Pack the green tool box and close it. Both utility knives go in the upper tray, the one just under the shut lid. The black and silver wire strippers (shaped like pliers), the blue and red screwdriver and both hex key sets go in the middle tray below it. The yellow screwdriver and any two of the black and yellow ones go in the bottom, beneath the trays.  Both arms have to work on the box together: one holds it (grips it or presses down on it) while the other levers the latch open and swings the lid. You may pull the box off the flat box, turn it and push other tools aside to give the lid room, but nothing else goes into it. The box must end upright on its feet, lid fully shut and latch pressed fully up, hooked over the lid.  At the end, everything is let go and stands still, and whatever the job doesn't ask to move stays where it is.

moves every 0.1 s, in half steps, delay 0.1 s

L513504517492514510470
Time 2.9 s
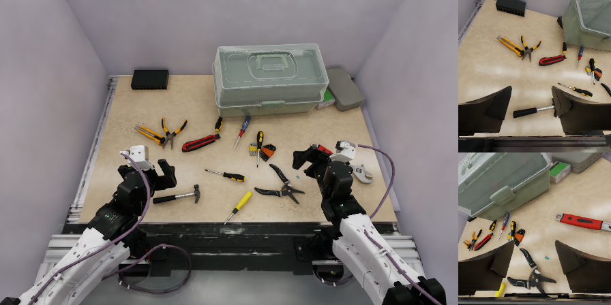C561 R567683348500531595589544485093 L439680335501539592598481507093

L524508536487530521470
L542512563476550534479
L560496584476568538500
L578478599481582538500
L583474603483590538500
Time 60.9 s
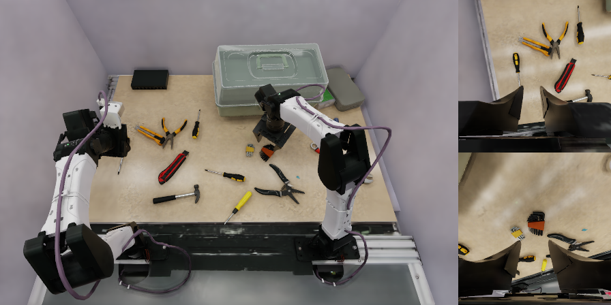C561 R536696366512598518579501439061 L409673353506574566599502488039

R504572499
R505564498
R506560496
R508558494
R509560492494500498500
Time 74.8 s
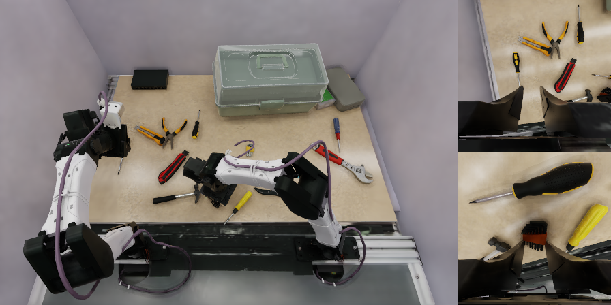C561 R488709318509598518588500452046 L409673352506575566599502488039

hold
hold
R500498500502500501516 L537506504498500499520
R500498500502500501516 L575512511494500498520
R498470499502500501515 L626518516491498497514
R497442497 L647520523491492497500
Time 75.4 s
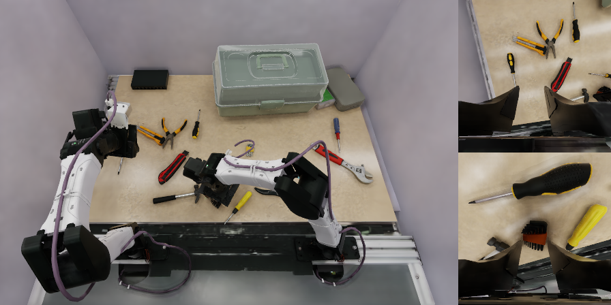C561 R489709318510598518588500452058 L417674353509576564599502484059

R520412498503496503500 L653524527489484496500
R537384502506492508500 L649520534491478497500
R582380509511484512500 L648508543495476496500
R624396513514476509500 L653492553502474494500
R657420516513472505500 L657488554508476494500
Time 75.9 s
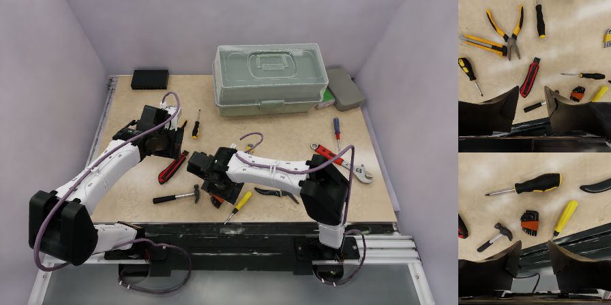C561 R495694316505598521590505456059 L450684354511585551598499479059

R657430524516470503500 L659494553511476493500
R648434526516466503500 L661498549513478494500
R645434522516464501500 L663498550515480494500
R648436519521462495500 L666496551516482495500
R649438515524462487500 L667494549518484496500
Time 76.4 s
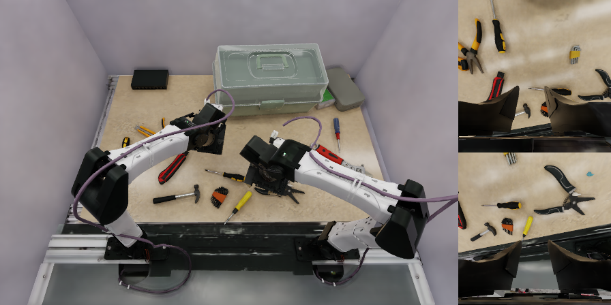C561 R527678319498595531594513468059 L484688360510586551598499483059

R650438512524462479500 L655496543516484497500
R652440512526462475500 L638498535513484498500
R646446512524464472500 L607496528510486501500
R636450511522464474500 L581494524510486501500
R603462508514464477500 L539490516508488503500
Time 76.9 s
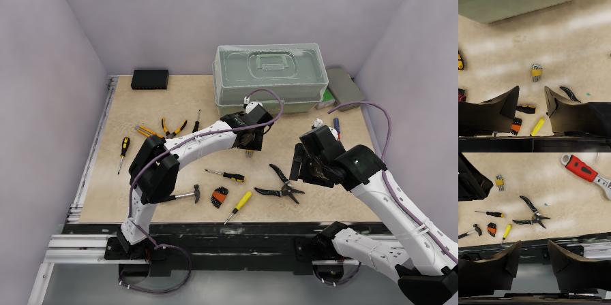C561 R560663321501587550598509484059 L517692366510582556599498485059

R573470510510466482500 L511486510508490503500
R530480512506468489500 L496484507505490504500
R503484516506472496500 L495480509506492502500
R488484517506478502500 L497480509506494500500
R487484519505486504500 L499482510506494500500
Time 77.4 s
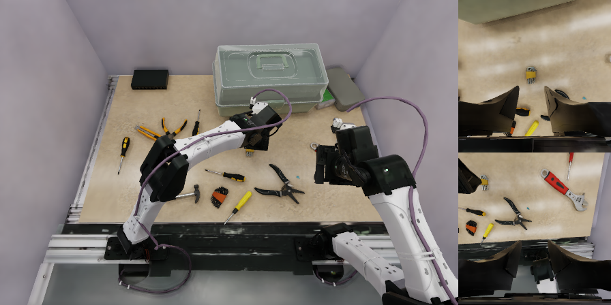C561 R571661320504586551600500494059 L518692366508582556599499487059

R487484519506492506500 L501484509506496500500
R487484519506494506500 L502486507504496499500
R489484519507496504500 L501492503
R492486518507498504500
R496490518506500502500 L499504497
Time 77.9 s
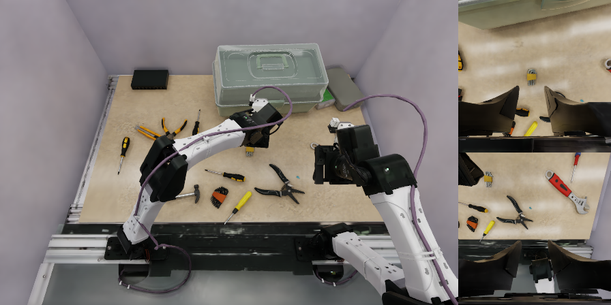C561 R569660321500586552600501499059 L518690368506580559599499490059

R498494512
R499496508
R501498504
hold
hold
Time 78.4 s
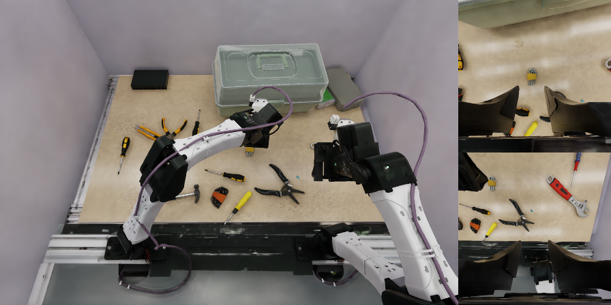C561 R569659322499585553600502500059 L518690368506581559600500490059

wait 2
L501526503
L500552506
L501574511
L498590512
L499574515
L503554516
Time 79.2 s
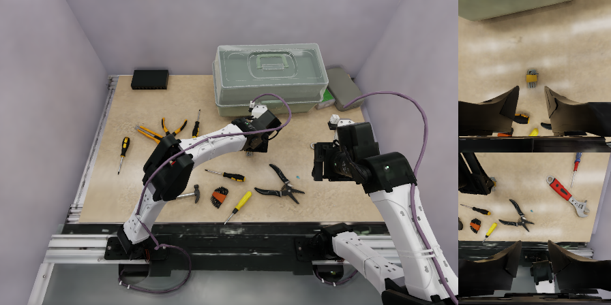C561 R569659323499584554600502500059 L518699367505581558599501490059

L505534516504502495500
L503528516504502495500
L499532515
L495538513
L494532513
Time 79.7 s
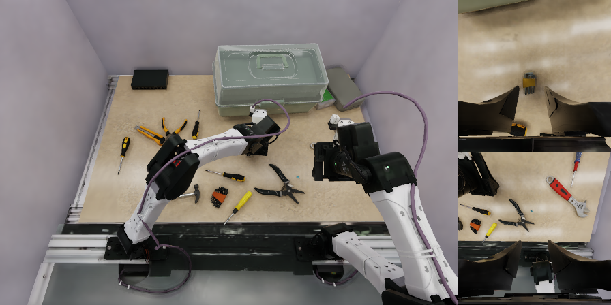C561 R569659323499584554600502499059 L519705369507580559599499490059

L492524510
L490514509
L490510509
L489510509
L489510509
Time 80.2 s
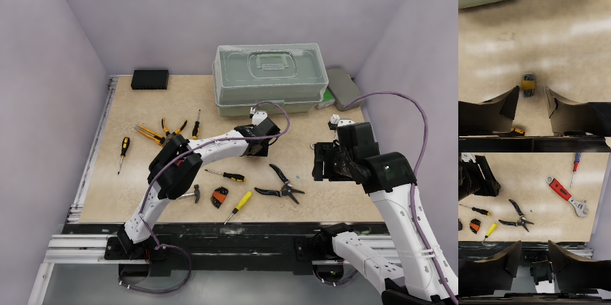C561 R569659323499584554600501499059 L520708369507580559599499490059

L489510507499502502460
L494506504500502500460
L500504500500502500460
L501502496498502499471
L499502496497500501471
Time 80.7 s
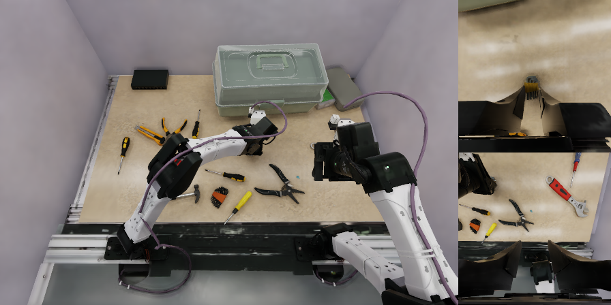C561 R569659323499584554600501499059 L518708371507580560599500489030

L499502496497500501471
L499502496
L499502496
L499502496
L499502496
L499502496
hold
L499502496
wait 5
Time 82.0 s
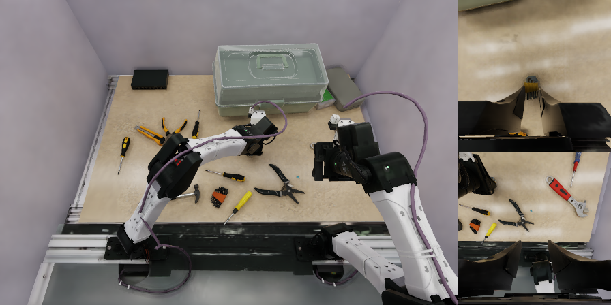C561 R569659323499584554600501499059 L518708370507580559599500489030

hold
hold
L498468495
L495436490
L452422486501496498490
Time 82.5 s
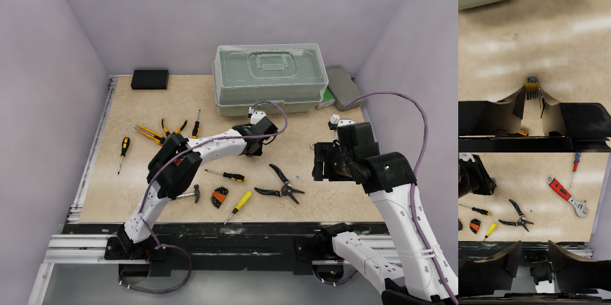C561 R569659323499584554600501499059 L518708369506581558599501489030

L411408488504492495490
L370404491508490490490
L344402504513488487490
L338412516515488486490
L344426518517490487490
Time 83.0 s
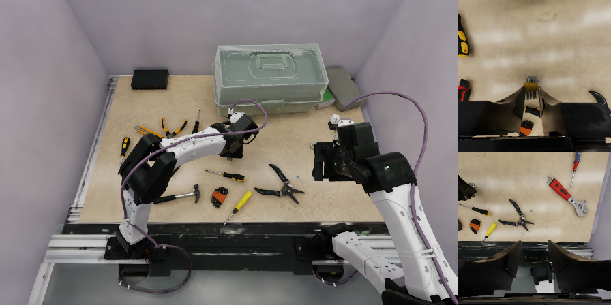C561 R569659323499584554600501499059 L495702362499586551600505495030

L352440512518494489490
L353448509518496491490
L350454505520496492490
L348458505522496493490
L348470498523494493490
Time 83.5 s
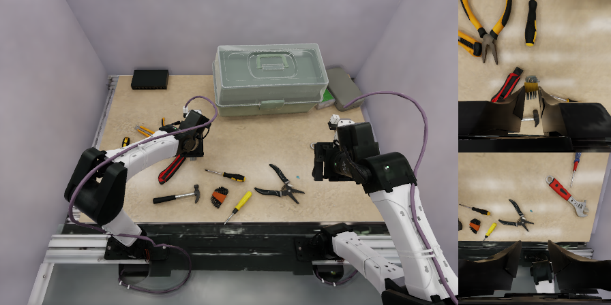C561 R569659323499584554600501499059 L457697358494586550600503507030

L348480492525496496490
L359488492524498498490
L367492494525498500490
L400504508525502500490
L426514519525506502490
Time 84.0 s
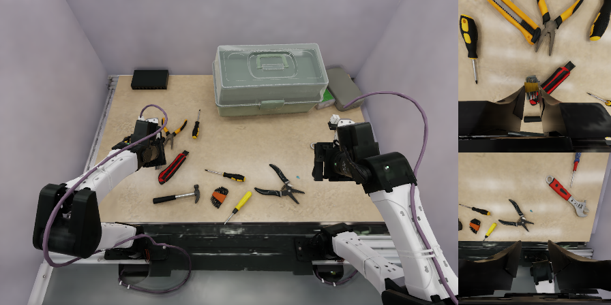C561 R569659323499584554600501499059 L429700351490586550598501518030

L464522532525510502490
L485524543525512502490
L496520547525510502490
L499514546522508503490
L496496543524504504490
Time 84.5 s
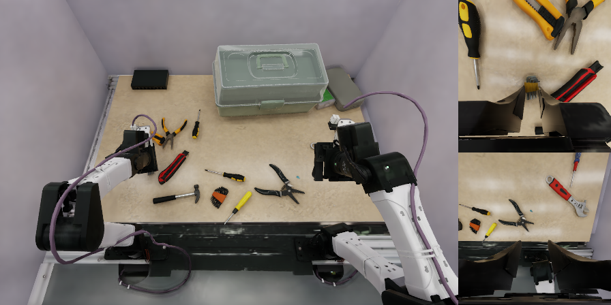C561 R569659323499584554600501499059 L422708350491585551599501516030

L495494532518504502490
L495492521516502503490
L494494517514502503490
L495494515512502502490
L495494513512502502490
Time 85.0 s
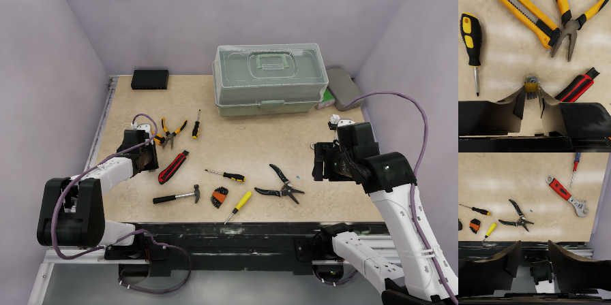C561 R569659323499584554600501499059 L422709354491583556599500515030

L494494511509502503490
L496494507508502503490
L496494505
L497494501
L497496501
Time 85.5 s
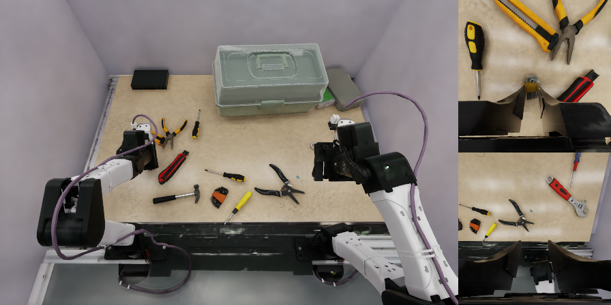C561 R569659323499584554600501499059 L422708355491580559599500514030

L498496499
R499496534508486509460 L500496500500498500515
R500490568514474515460 L500496500500500500515
R499484618524454527460 L500466494500498500514
R488478659535432533479 L502436488
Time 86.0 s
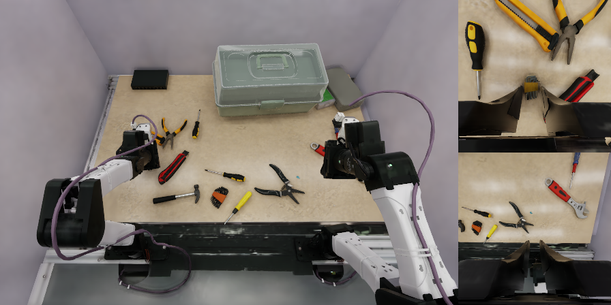C561 R572659326496584555600505499019 L422708355491580559599501514043

R487480684545420536484 L528412516510510497460
R490478695553416535500 L555400555520520492460
R504482692562424528500 L591416597530536487470
R514478687569436520500 L618436619533548484500
R526486682570444511500 L631448636537554483500
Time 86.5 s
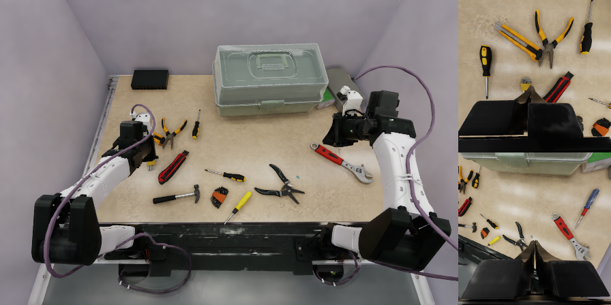C561 R577664356463572558593524529000 L428695360499575566600497505000

R536492677567452508500 L638442653546556482500
R545496676566456506500 L642426665555558481500
R551500672563460507500 L645414668562560479500
R552502668561460506500 L647410669566562480500
R551502664561462506500 L649410663567564483500
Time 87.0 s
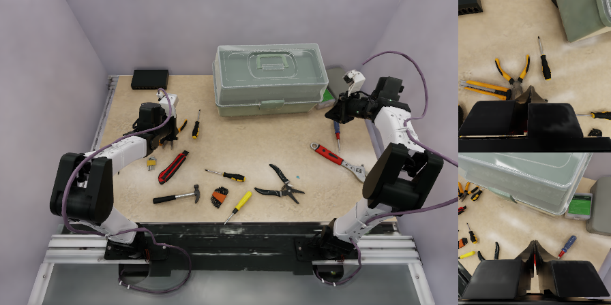C561 R587672388446553566583519552000 L450692385527561575596490473000

R551504659559462506500 L647412656567564485500
R548506654558462505500 L645412649565564484500
R521524636549466506500 L616430637553552487500
R494544616540470505500 L588452625542540489500
R467550595528478505500 L555474597528526493500
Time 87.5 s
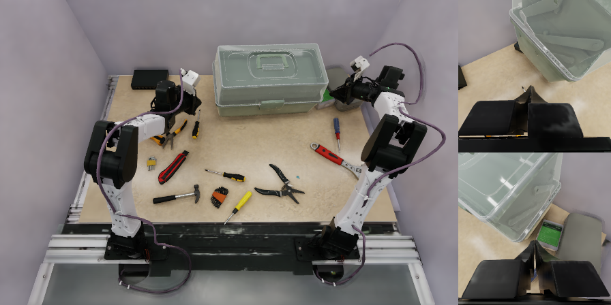C561 R600680419436534569574506567000 L471684414555535576582496442000

R462540591522482503500 L534490579518518496500
R457518582518484504500 L524490546514512496500
R458504572514486503500 L517484529511508498500
R467496541509490503500 L512482515510506497500
R477494517505492504500 L513480513510506497500
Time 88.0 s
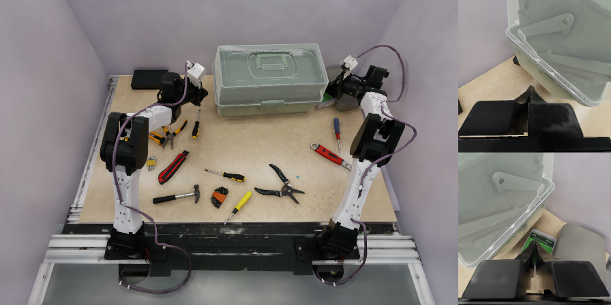C561 R598690435432527568571499571000 L476685424562529573577498436000

R481498500501492504500 L512480515510506497500
R481498500501492504500 L512480515510504497500
R481498500501492504500 L510482514509504499500
R482502498501492504500 L506488508505502498500
R482506496499492504500 L505494504
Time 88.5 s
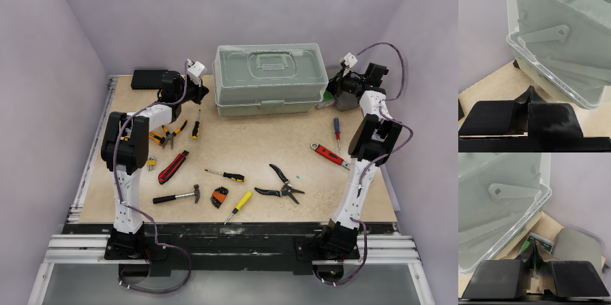C561 R598688437432526568570498571000 L477683425563526573576500434000

R482506496499494504500
R484502497
R490498499
R496496499
hold
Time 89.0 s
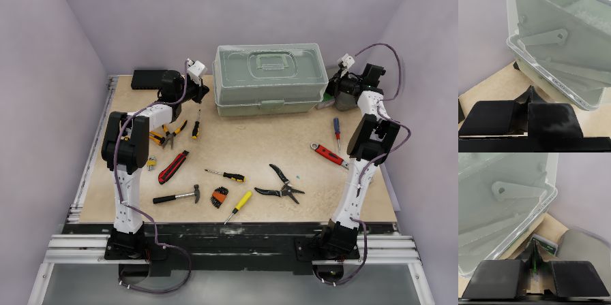C561 R595689437429526566568500573000 L477682426564525573575500434000

R504498499
R504498499
R504498499
R504500499
R504498499
R504498499
R504498501
R504496501
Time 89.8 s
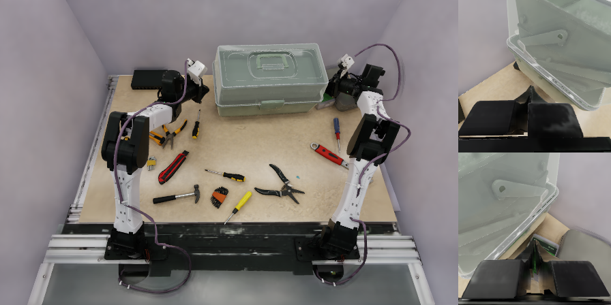C561 R595690437429526566568501573000 L477682426564525573575500434000

R504496501
R502496501
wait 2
R502496501
R502496501
R482492498 L518502502
R464490494 L539504505
R450484491 L551504507
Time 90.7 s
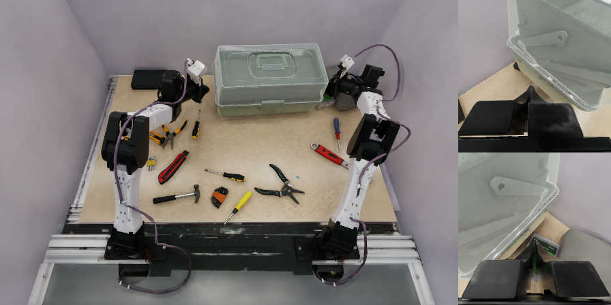C561 R594692436429526566568502573000 L478682426564525573575500434000

R441462499507500498500 L560508504
R439442506512500496500 L559510499
R444438510515502494500 L552508501
R436440508512498496500 L561500500
R420440506511496498500 L576494494
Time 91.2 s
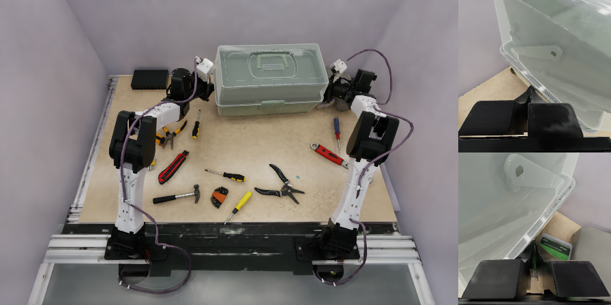C561 R589694433432528567571505570000 L484682429561526575578501437000

R417426484513490498500 L570478469501510498500
R412410461513488500500 L564464442501514498500
R406410447514482503500 L561466422501518496500
R404414448516480503500 L562462407502522494500
R404422452518476502500 L562452405506524494500
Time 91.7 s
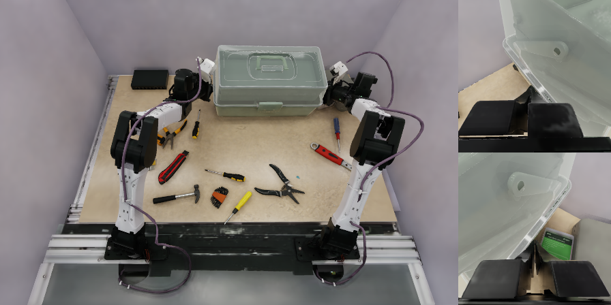C561 R589692427438532572577504564000 L482685428555530578582500442000

R404428454520476505500 L563444410511524493500
R406428453520474505500 L563440414513524492500
R405430450520474505500 L563434416516526491500
R407432451518474504500 L565430417518526489500
R408434449517474506500 L568426418521528488500
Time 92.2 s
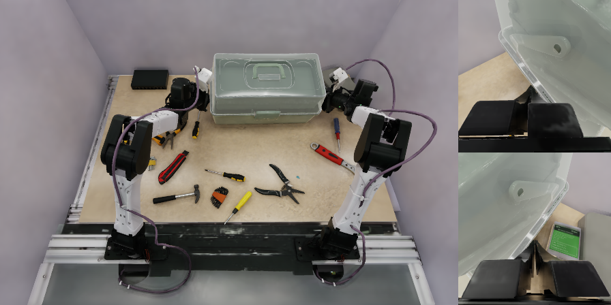C561 R586691417440532573578503563000 L479688418553536577582499443000

R408438447517472506500 L570420418524528487500
R409444445515472505500 L571410423526528486500
R409444445514472507500 L574408422526528486500
R411442444516472508500 L574406422526530486500
R411442444517472506500 L575406422526530486500
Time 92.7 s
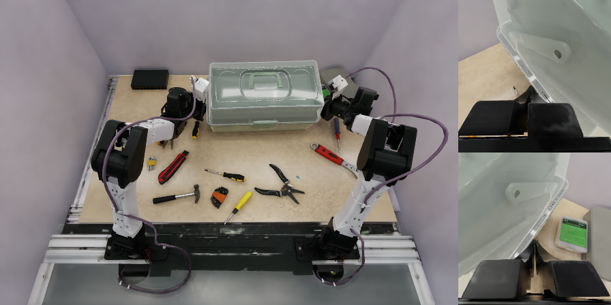C561 R584690406441533574579503561000 L476690407552539576583498444000

R413442445516472508500 L578406421529532484500
R415442445516472508500 L580406422529532484500
R415442445518470508500 L582406420529534483500
R416442444518470508500 L584406421529534483500
R419440459518468508500 L590402436529536483500
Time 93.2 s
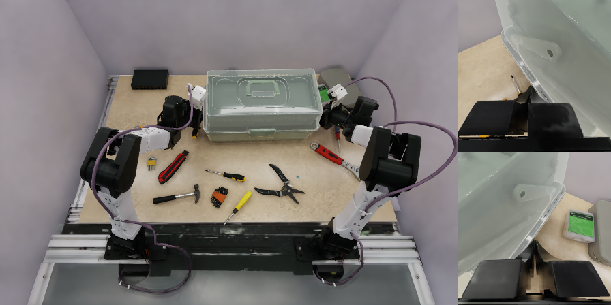C561 R582690397443534575580502560000 L473691398550541576584499446000

R421436477520466509500 L595396452532538481500
R423436490520466509500 L598398462532538479500
R425440491519466511500 L599400464532538479500
R422438492519466511500 L599400464532538479500
R423440490518466510500 L599400464532538481500
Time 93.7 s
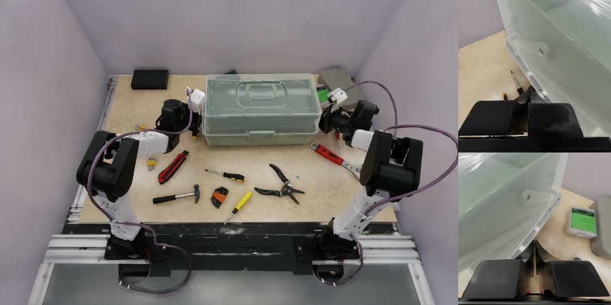C561 R581690394444534576581502559000 L472691396549541577585499447000

R423438490518466510500 L599400464530538481500
R425440491518466510500 L599400464530538481500
R423440490518466510500 L599400464530538481500
R423440490518466510500 L599398464530538481500
R423440490518466510500 L599400464530538481500
R422440492518466510500 L599400464530538481500
R423440490518466510500 L599400464530538481500
R500500500500500500500 L500500500500500500500
hold
R496498501 L505496498
R494498500 L507496498
R494498500 L507496498
R496498501 L508496496
R494498500 L507496498
R496496501 L507496498
R496498501 L507496498
R496498501 L507496498
R496498501 L507496498
R496498501 L507496498
R496498501 L507496498
R496498501 L507496498
R480496504504492501500 L522494499506510496500
R465496505507488504500 L536492500511516493500
R451496508511482506500 L552490501517524489500
R437496512513476506500 L565486501522530486500
R420498512514470509500 L579482498525536483500
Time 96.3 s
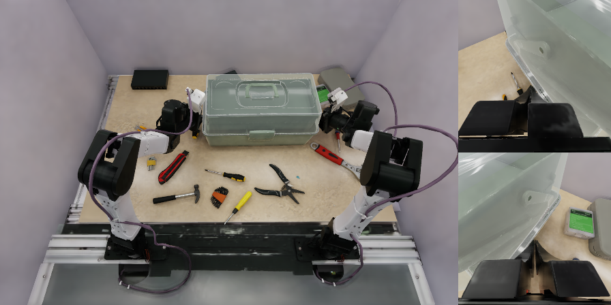C561 R582689395445533577581500558000 L473691397550539578584500446000

R404498509513464513500 L590476491525542483500
R405498488508464513500 L587476469522542484500
R404500465504464514500 L585474445517542487500
R403500443499464515500 L583474425513540487500
R404500429497464514500 L582474410512540489500
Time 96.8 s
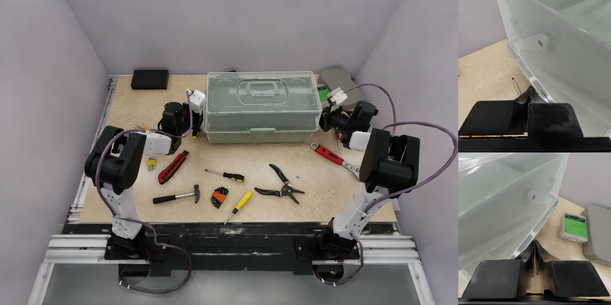C561 R582689397446528579581493558000 L474692400551531580584502446000

R405500419495464515500 L583474400508540490500
R408498416495462515500 L585472394508540490500
R414496419495462515500 L589468395508540490500
R416494418495462515500 L592466394510540491500
R417494421497462516500 L592466398508540488500
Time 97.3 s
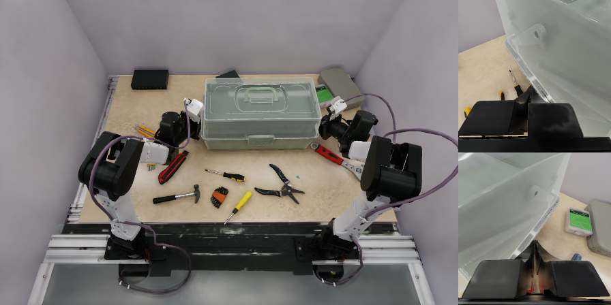C561 R581690389447529580582493557000 L472693391551531580584502446000

R416494425497460516500 L592464405508540488500
R415492433497458516500 L591464413509540486500
R414492443499458516500 L591464426511540487500
R413490445498458518500 L590464429509540486500
R411492444498458518500 L589464431509540486500
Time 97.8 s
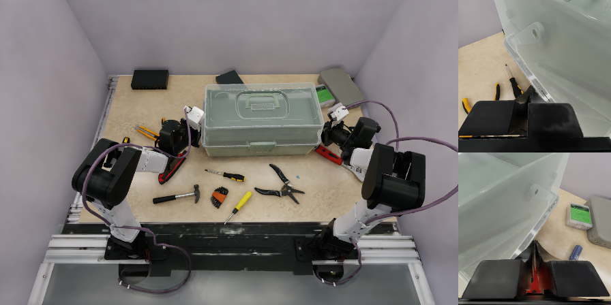C561 R581691383449529581583492556000 L473693384550531581584503446000

R410492442498456518500 L589464427508542488500
R410492442497456520500 L589464425508542488500
R410492442495456520500 L589464425509542486500
R409490443495456520500 L587464431509542486500
R409490450495454520500 L587464437509542486500
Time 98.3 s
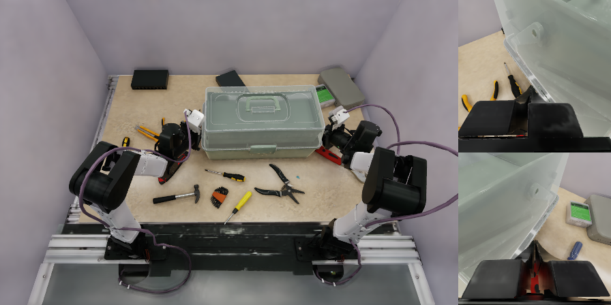C561 R582691380449530581583491555000 L473693380550531581584503446000

R408490454497454520500 L588464441509542486500
R409490456497454520500 L587464443509542486500
R409490456497454522500 L587464443509542486500
R409490456497454522500 L587464443509542486500
R409490456497454522500 L587464443509540486500
R409490456497454522500 L587464443509542486500
R409490456497454522500 L587464443509542486500
R409490456497454522500 L587466443508542488500
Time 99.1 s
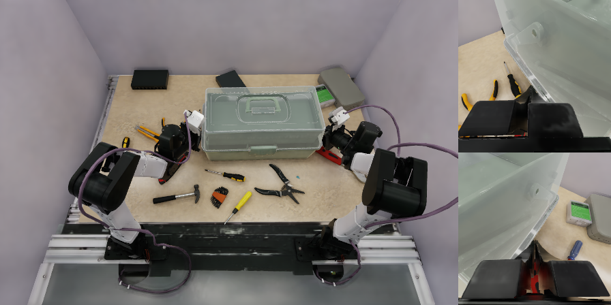C561 R582691379450530581583491555000 L473693380550531581585503447000

R409490456497454522500 L587464443509542486500
R409490450497456522500 L587464437509542486500
R409490443497456522500 L589464431509542486500
R409490439497456522500 L589464427509542486500
R409490439497454522500 L589464427509542486500
R409490445497454522500 L587464433509542486500
R408490449497452522500 L587464439509542486500
